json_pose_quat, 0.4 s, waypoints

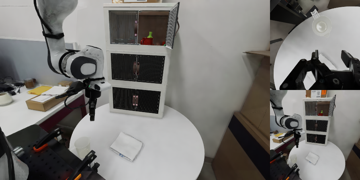R 370 73 241, -12 4 -99, 70 71 -6, 57. Camera 22 -378 624, 80 46 -40, 51 -86 3
{"arm": {"position": [0.370, 0.073, 0.241], "rotation": [0.063, -0.378, -0.924, 0.006], "gripper": 0.057}}

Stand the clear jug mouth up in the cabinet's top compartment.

{"arm": {"position": [0.350, 0.130, 0.145], "rotation": [0.083, -0.446, -0.891, 0.004], "gripper": 0.052}}
